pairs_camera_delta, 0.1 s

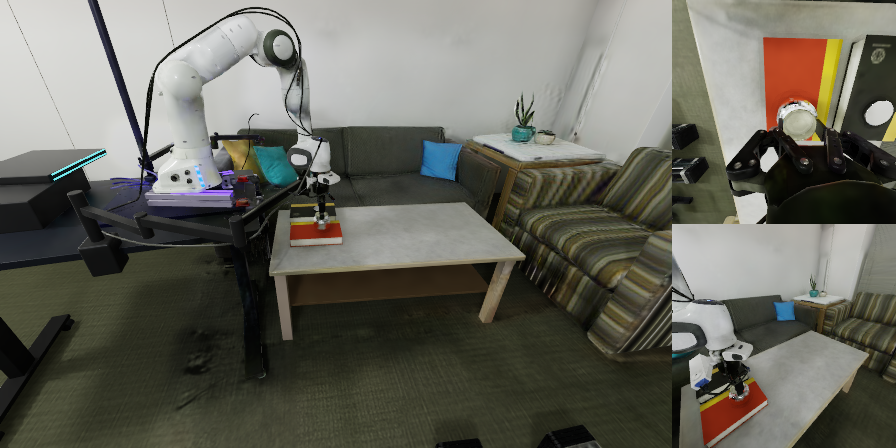R -67 -44 1322, -1 88 47, -10 -47 88, 59. Camera 744, 0 -87 -50

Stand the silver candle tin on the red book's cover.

position x=-1 y=+15 z=+6 rotation rx=+1.3 ry=+0.7 rz=+0.0 grip=-40
